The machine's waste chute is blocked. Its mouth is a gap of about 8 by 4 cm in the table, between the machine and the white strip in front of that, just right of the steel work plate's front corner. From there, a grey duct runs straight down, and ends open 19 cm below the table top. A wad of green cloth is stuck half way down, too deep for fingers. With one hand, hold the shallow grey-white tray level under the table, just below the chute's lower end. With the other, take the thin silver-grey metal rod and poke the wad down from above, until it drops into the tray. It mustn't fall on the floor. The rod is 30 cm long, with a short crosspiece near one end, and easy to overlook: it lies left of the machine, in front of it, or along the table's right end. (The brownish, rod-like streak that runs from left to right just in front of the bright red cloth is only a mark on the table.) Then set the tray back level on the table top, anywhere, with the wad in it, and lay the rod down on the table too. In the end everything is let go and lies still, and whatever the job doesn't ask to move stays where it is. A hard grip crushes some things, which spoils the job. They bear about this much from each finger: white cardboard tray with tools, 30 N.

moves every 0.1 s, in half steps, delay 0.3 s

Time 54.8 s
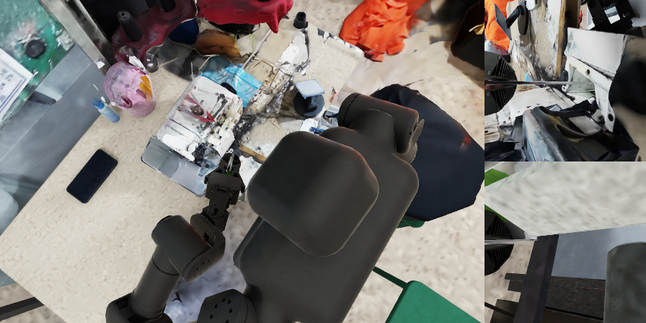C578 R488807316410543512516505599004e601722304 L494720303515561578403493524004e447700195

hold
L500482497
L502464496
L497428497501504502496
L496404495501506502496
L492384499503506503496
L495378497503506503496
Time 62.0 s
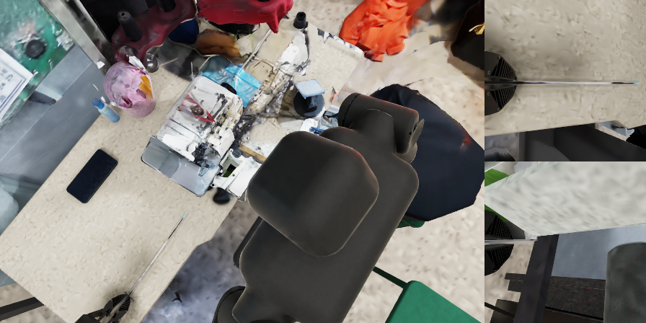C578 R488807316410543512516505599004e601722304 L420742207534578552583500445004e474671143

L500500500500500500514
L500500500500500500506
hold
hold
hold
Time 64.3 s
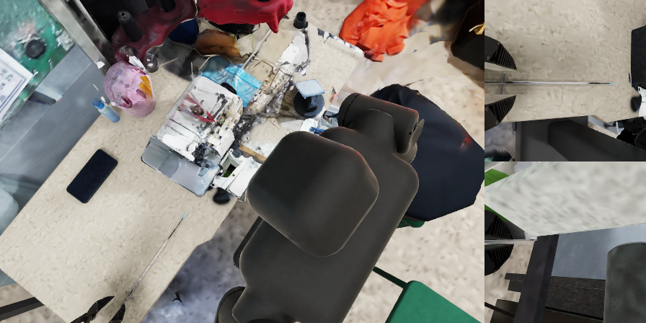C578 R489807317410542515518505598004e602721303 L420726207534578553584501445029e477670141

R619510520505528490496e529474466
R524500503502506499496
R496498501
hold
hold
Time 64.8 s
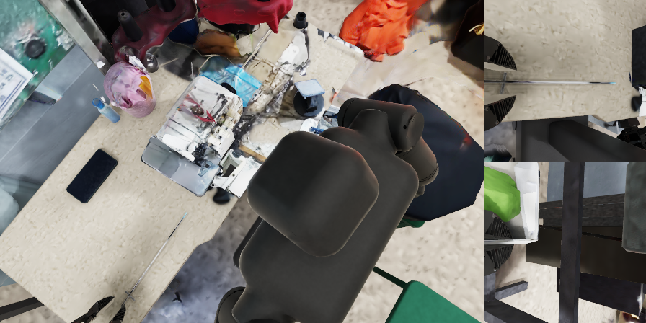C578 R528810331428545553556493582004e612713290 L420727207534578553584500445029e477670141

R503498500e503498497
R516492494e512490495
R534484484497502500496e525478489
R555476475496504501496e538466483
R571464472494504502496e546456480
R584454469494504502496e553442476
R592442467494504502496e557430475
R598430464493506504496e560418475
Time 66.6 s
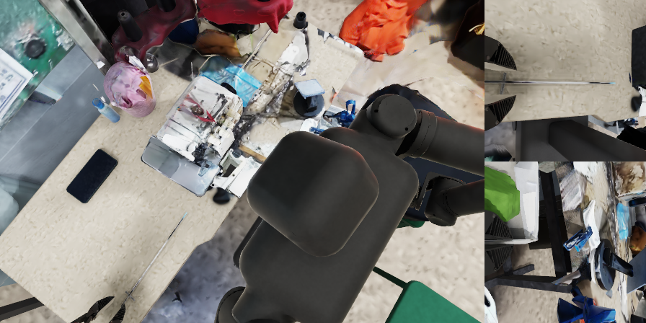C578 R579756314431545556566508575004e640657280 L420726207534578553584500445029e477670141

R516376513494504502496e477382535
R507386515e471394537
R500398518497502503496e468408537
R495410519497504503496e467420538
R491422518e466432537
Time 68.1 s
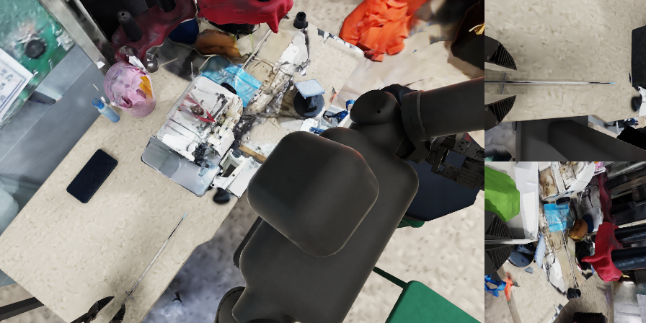C578 R584699322432545559570516569004e628606297 L420726207534578553584500445029e477670141

R491514502e508510494
R481530503e514520486
R470542505e519530476
R460552508e524540469
R451558513501502502496e527548467
R440560516e527556464
R430558520e527564461
R423554523e526572460
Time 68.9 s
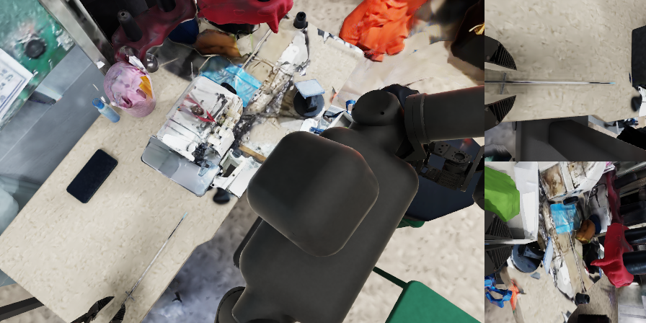C578 R577710323433546558571516569004e631612292 L420726207534578553584500445029e477670141

R417548528e523578462
R415540532505500503496e520584465
R413530537507500502496e516586466
R414522538507502499496e511586470
R419510540508502501496e507584474
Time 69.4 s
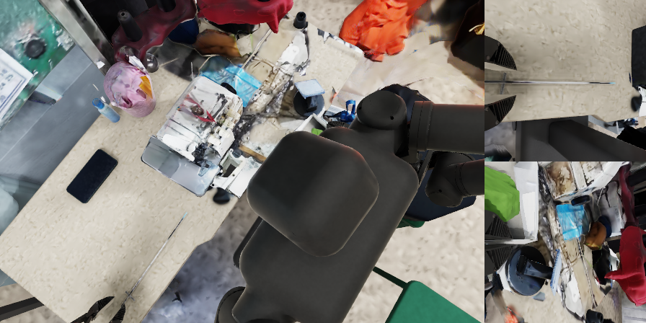C578 R560725328433546558571515569004e637628283 L420726207534578553584500445029e477670141

R424502538507500502496e502580477
R434496537507500499496e499574483
R443490535507502499496e496568485
R450486531507502499496e495560488
R461486525506502500496e494550492
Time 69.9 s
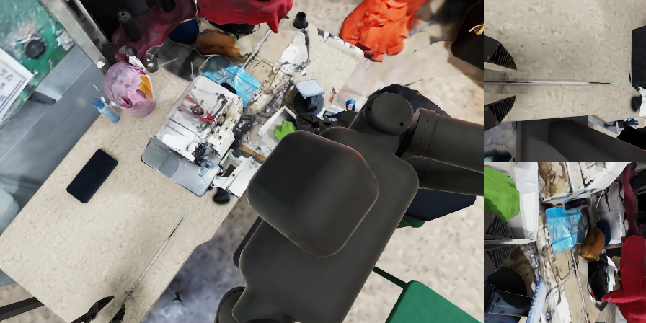C578 R540731336434545561571511570004e639648277 L420726207534578553584500445029e477670141

R473488520e495536494
R485494513e496522495
R495496507e499510498
R500498503
hold
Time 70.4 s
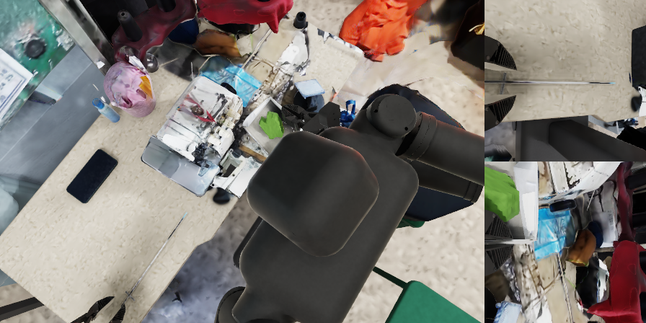C578 R530729342435543563572508569004e638660274 L420726207534578553584500445029e477670141

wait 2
R500506503
R498514501502500499496
R500514500e516516547
R500514500e520514561
R496514498
R499516498
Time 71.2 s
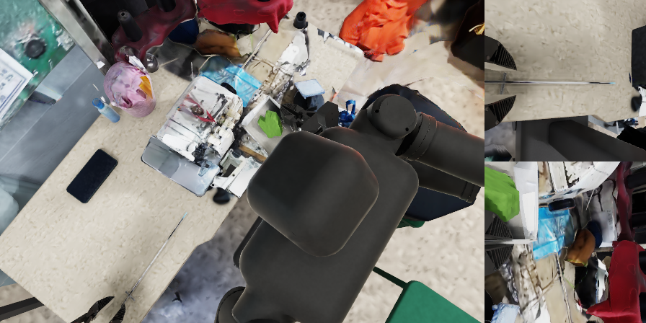C578 R530730343435542564572507569004e638663275 L420726207534578553584500445029e477670141

R499514498e508514535
R499512498e509514542
R497512497
R500512500
R500508500
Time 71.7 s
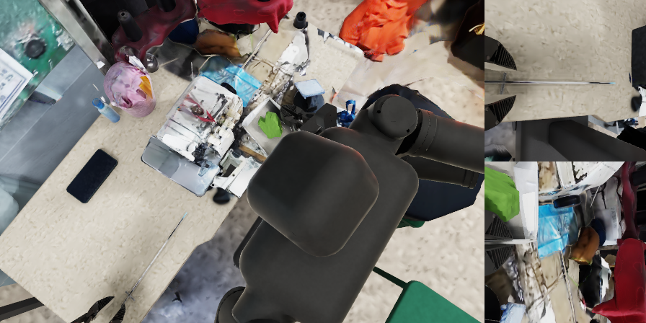C578 R530733343436542564572507569004e641666285 L420726207534578553584500445029e477670141

R499506498503500500496e501508517
R499506498e503510519
R497508497
R500508500
R500506500
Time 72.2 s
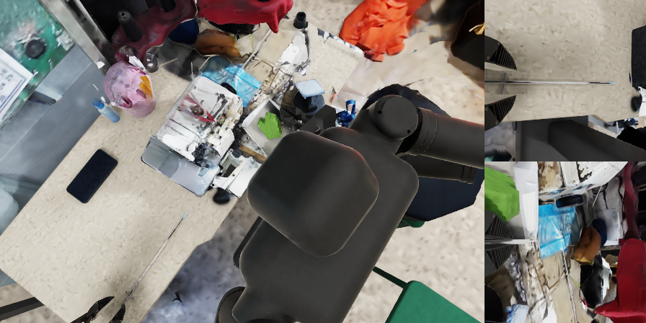C578 R530735343435542564572506569004e642668288 L420726207534578553584500445029e477670141

R500506500
R499506498
R499508498
R499506498
R500506500
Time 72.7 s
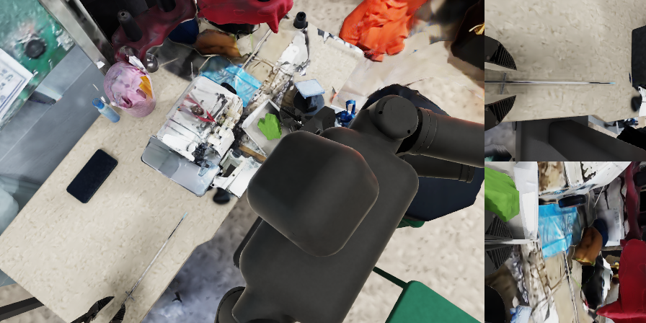C578 R530736343435542564572506569004e642669289 L420726207534578553584500445029e477670141

Re501504510
R500504500e502504512
R499506498
R499506498
R499506498
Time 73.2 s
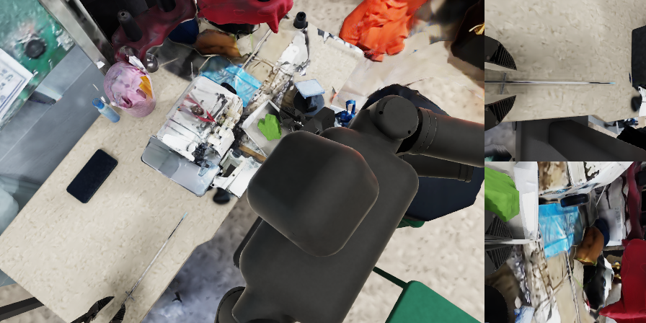C578 R530738343435542564572506569004e642670290 L420726207534578553584500445029e477670141

hold
hold
hold
hold
R500500500500500500520
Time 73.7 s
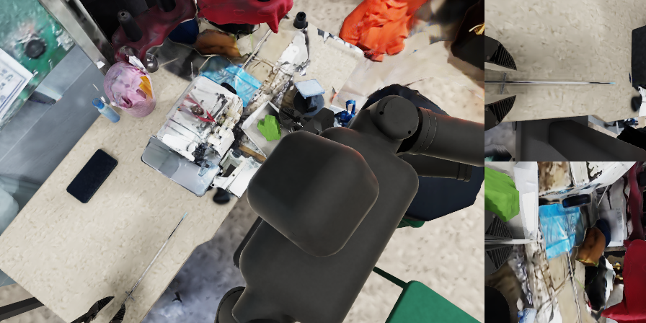C578 R530739343435542564572506569004e642670291 L420726207534578553584500445029e477670141

R500500500500500500520
R500500500500500500516
R500500500500500500507
hold
hold
hold
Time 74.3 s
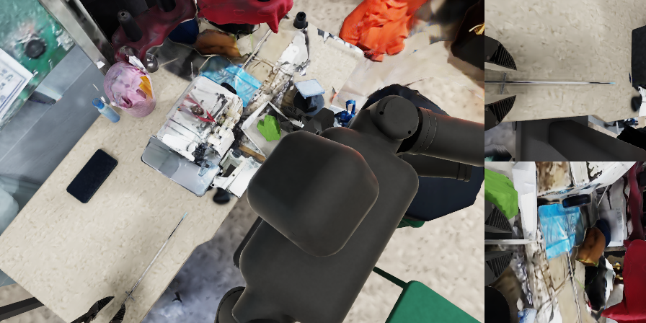C578 R530739343435542564572506569022e642670291 L420726207534578553584500445029e477670141

hold
R500488500
R500476500
R502478499
R502480499499500498506
R502476499499500498506
R500470500
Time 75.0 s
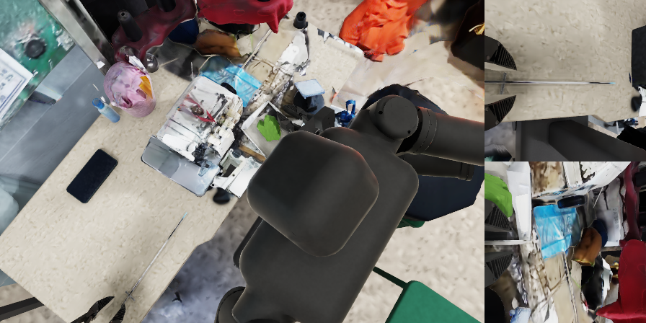C578 R529736343435541564572506569023e642669291 L420726207534578553584500445029e477670141

R503472500
R502476499
R502478499500500500505
R502474499500500500505e505478519
R502480499e505480522
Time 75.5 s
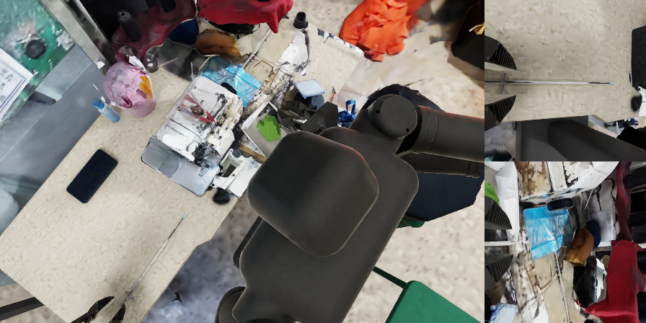C578 R530729343435542564572506569029e643663292 L420726207534578553584500445029e477670141

R499490498
hold
hold
hold
hold
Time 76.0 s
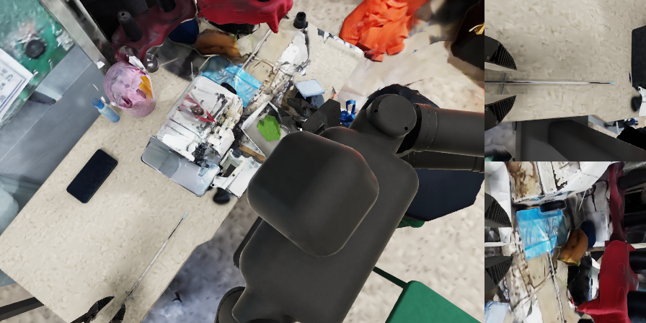C578 R530724343435541564572506569033e644660294 L420726207534578553584500445029e477670141

hold
hold
hold
hold
hold
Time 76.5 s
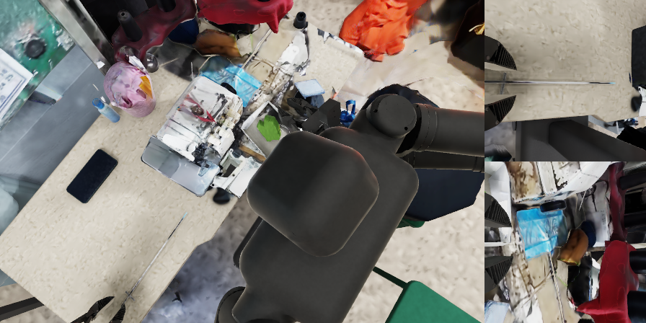C578 R530724343435541564572506569033e644660294 L420726207534578553584500445029e477670141

hold
hold
hold
hold
hold
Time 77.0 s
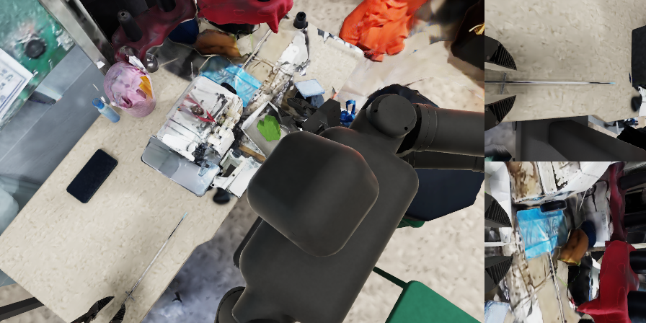C578 R530724343435542564572506569033e644660294 L420726207534578553584500445029e477670141

hold
hold
hold
hold
hold
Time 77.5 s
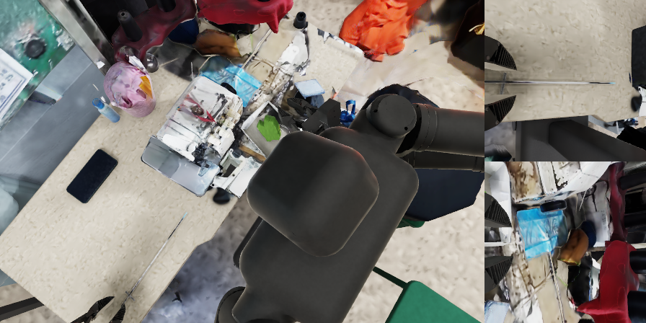C578 R530724343435542564572506569033e644660294 L420726207534578553584500445029e477670141

done
